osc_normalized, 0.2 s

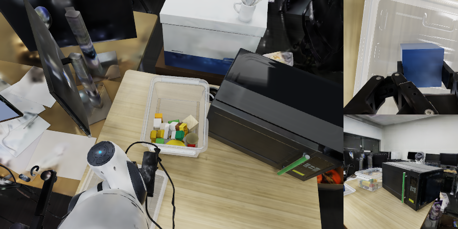R 358 184 49, -2 -12 -99, -98 -21 4, 53. Camera 244 18 889, 46 13 -88, 27 -96 0

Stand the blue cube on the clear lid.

[0.000, 0.003, 0.003, 0.005, 0.000, -0.003, -0.71]
